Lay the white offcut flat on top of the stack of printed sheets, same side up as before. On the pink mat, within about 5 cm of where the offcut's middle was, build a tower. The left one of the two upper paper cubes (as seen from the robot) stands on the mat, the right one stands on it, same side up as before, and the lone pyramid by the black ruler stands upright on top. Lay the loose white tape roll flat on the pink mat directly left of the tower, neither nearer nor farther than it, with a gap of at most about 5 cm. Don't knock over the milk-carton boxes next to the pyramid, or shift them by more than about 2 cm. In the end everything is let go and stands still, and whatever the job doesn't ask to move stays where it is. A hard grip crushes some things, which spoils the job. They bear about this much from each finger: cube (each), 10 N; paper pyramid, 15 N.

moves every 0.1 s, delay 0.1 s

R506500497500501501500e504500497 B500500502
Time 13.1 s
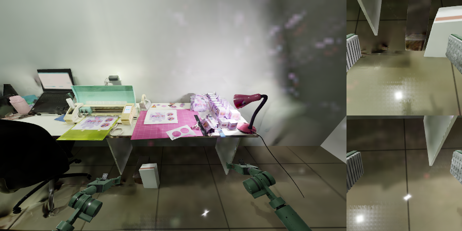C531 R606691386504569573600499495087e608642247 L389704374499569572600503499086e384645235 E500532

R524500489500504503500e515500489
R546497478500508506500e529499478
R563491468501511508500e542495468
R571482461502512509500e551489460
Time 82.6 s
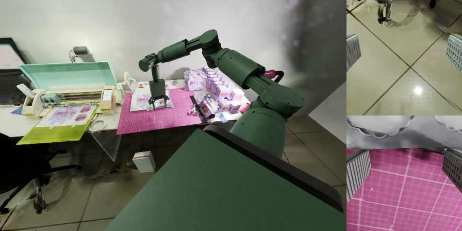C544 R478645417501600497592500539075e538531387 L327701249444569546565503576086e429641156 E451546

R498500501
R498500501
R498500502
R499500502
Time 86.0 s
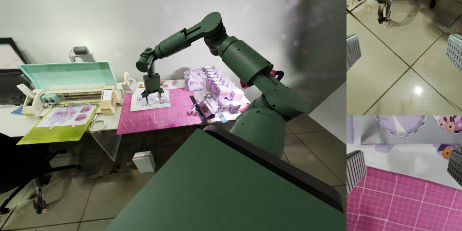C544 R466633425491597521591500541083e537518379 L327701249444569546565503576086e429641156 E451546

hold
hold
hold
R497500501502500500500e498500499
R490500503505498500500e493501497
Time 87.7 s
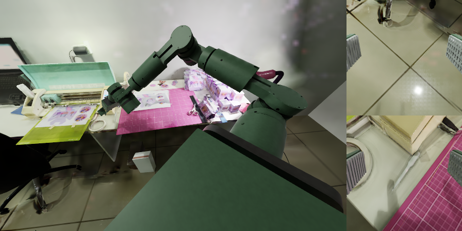C544 R399626388448572545564498577083e510525360 L327701249444569546565503576086e429641156 E451546

R484501472500495503500e494503493
R494500490e498501498
hold
hold
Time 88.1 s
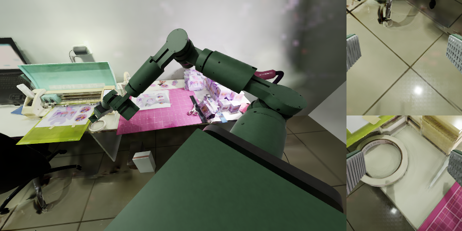C544 R395626381444571543560500580083e508526358 L327701249444569546565503576086e429641156 E451546

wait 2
R497505502e498505501
R488518508e491518500
R481531513e485532499
R480538514e484539498
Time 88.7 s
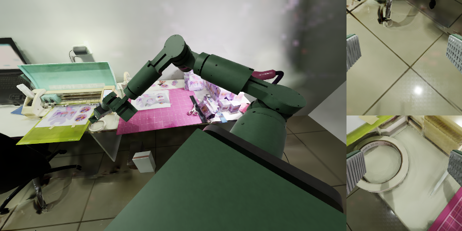C544 R390632385444571543560500580083e505533358 L327701249444569546565503576086e429641156 E451546

R483536513e486537497
R490524508e492524497
R497511502e497509499
R500502500
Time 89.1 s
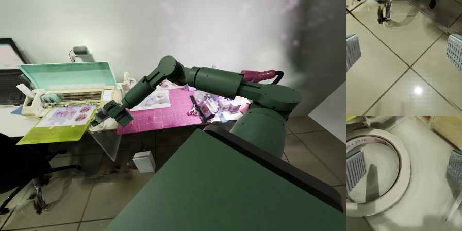C544 R385643388444571543560500580083e500544357 L327701249444569546565503576086e429641156 E451546

hold
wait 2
R499500500500500500495
R500500500500500500495
R500500500500500500495
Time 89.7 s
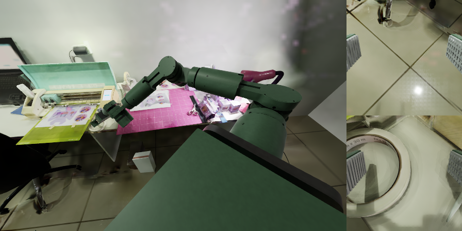C544 R385643388444571542560500580079e500544357 L327701249444569546565503576086e429641156 E451546

R500500500500500500493
R500500500500500500493
R500500500500500500493
R500500500500500500493
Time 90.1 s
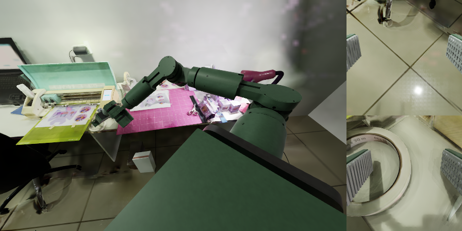C544 R385643388444571542560500580070e500544357 L327701249444569546565503576086e429641156 E451546

R500500500500500500493
R500500500500500500493
R500500500500500500493
R500500500500500500493
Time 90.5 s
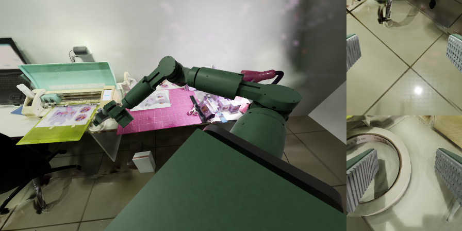C544 R385643388444571542560500580060e500544357 L327701249444569546565503576086e429641156 E451546

R500500500500500500493
R500500500500500500493
R500500500500500500493
R500500500500500500493
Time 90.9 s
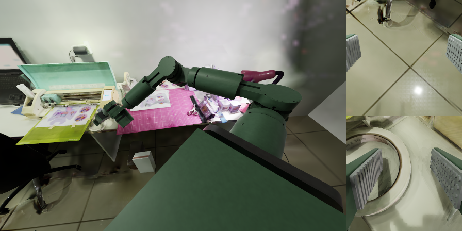C544 R385643388444571542560500580047e500544357 L327701249444569546565503576086e429641156 E451546

R500500500500500500493
R500500500500500500493
R500500500500500500493
R500500500500500500493
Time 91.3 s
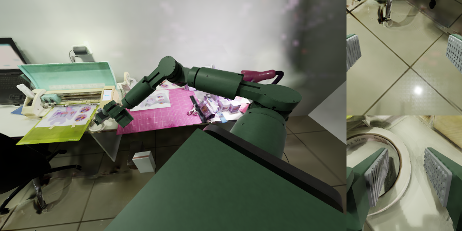C544 R385643388444571542560500580037e500544357 L327701249444569546565503576086e429641156 E451546

R500500500500500500493
R500500500500500500493
R500500500500500500493
R500500500500500500493
